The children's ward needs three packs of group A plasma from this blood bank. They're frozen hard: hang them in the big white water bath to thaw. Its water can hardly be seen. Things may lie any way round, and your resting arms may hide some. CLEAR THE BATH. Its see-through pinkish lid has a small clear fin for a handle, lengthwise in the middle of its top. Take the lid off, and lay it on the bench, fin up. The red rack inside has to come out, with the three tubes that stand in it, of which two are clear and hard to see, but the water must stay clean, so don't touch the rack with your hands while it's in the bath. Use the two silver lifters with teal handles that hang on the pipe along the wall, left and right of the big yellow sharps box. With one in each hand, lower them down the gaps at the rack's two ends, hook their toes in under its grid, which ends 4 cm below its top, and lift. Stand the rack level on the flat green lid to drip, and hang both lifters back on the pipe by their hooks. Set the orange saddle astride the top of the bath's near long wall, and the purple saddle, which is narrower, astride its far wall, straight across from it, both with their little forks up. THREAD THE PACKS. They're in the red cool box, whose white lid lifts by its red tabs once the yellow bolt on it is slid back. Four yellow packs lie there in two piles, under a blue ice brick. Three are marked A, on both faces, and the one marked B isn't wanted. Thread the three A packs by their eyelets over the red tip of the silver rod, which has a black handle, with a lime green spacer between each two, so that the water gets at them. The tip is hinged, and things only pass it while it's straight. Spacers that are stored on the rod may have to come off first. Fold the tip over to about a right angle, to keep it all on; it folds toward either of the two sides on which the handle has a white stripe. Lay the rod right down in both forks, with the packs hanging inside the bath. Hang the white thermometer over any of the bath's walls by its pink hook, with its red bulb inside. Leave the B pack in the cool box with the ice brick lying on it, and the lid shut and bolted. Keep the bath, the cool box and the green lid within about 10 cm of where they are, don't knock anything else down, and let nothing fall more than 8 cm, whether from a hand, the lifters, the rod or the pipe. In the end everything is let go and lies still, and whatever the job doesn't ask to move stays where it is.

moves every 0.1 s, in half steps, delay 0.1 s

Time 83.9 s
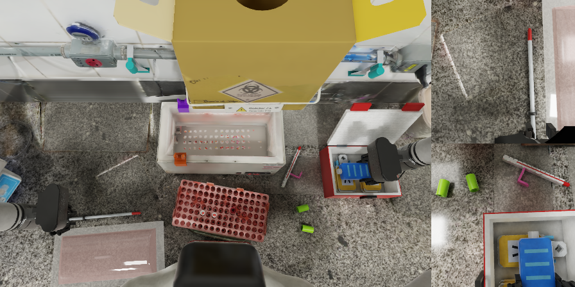C573 R612701290489599500498500600048e619624238 L402701253511599501509500400024e387620200

R502502501500500500460
R500502500500500500460
R500452500
R500404500
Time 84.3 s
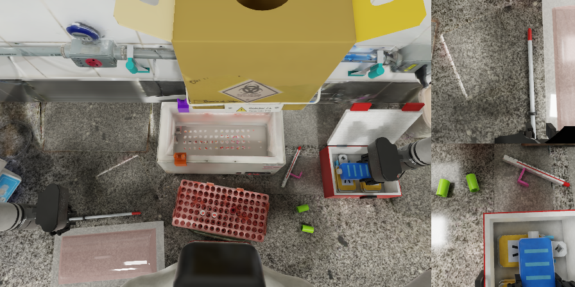C573 R612700289489599499498501600048e619623238 L402701253511599501509500400024e387620200

R502424507
R503474505
hold
hold
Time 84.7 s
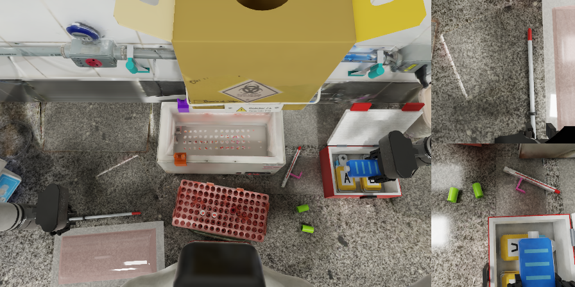C573 R613689289489599500498500600048e620617238 L402701253511599501509500400024e387620200

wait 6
R502494469
R503488441
R510492432
R510494432
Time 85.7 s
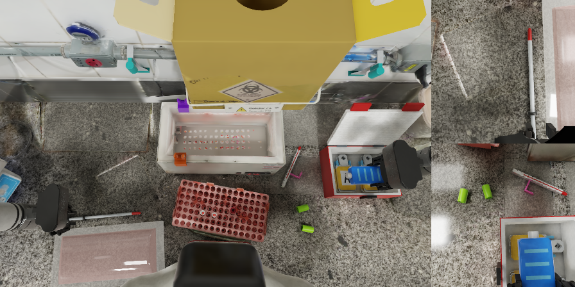C573 R612687283489599500497500600048e622617232 L402701253511599501509500400024e387620200

R509494428
R510496432
R507506434
R506516429
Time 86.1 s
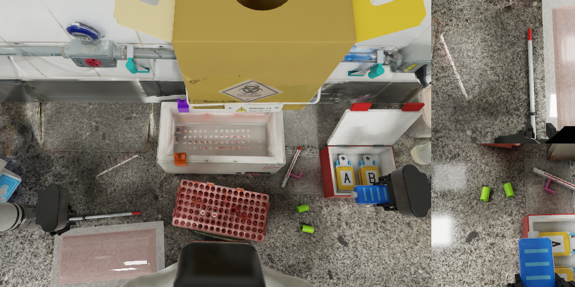C573 R614686269489599500497500600048e625616219 L402701253511599501509500400024e387620200

R507518436
R505532441
R505544443
R504542447
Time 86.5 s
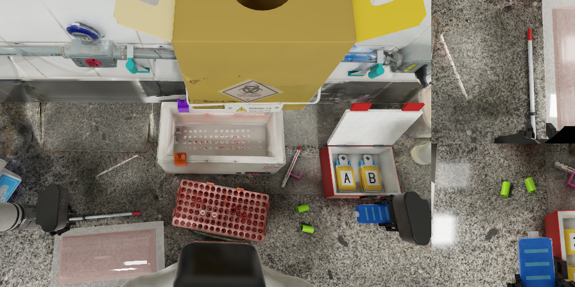C573 R615691257490599500497500600048e624618206 L402701253511599501509500400024e387620200

R502546453
R502552455
R501548459
R500548477
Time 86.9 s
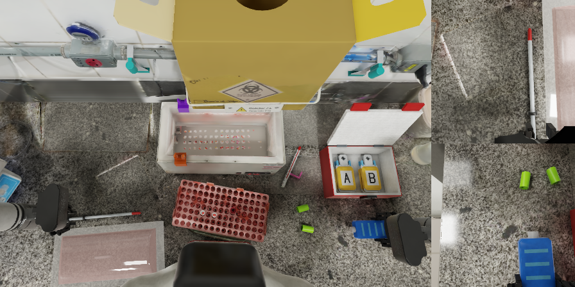C573 R616700247490599500497500600048e622622196 L402701253511599501509500400024e387620200

R499552489
R497540495
R497528497
R498518499
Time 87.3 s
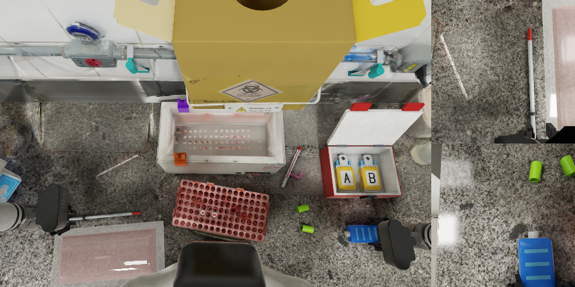C573 R616709245490599499497500600048e619627193 L402701253511599501509500400024e387620200

R498514499
R499508502500500500515
R499502502500500500515
R499500502500500500513
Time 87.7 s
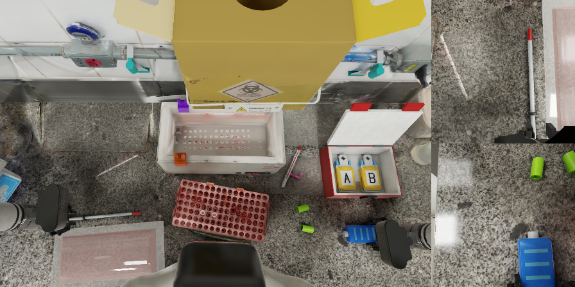C573 R616711245490599499497500600054e619628193 L402701253511599501509500400024e387620200

R498502499
hold
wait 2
R498452499
R500402500
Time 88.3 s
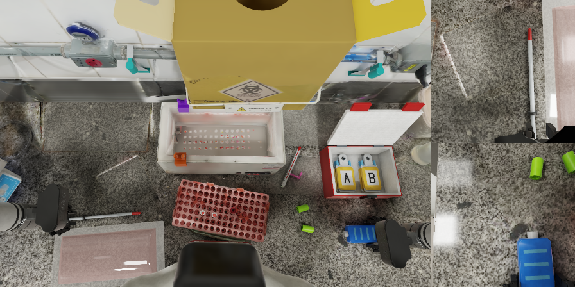C573 R616709245489599499498500600061e619627194 L402701253511599501509500400024e387620200

R507432498
R503482495
hold
hold
